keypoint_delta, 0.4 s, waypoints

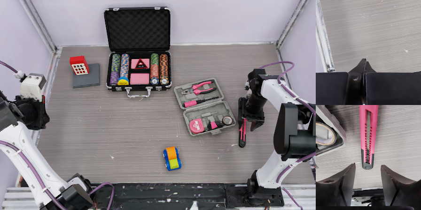R 329 916 418, -1 100 -2, 98 0 -18, 40. L -371 696 357, 10 75 66, 99 1 -16, 0. Camera 971, -2 87 49, 100 2 0

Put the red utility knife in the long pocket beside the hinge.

R496537494505501502496501501 L501500500500499501500499500
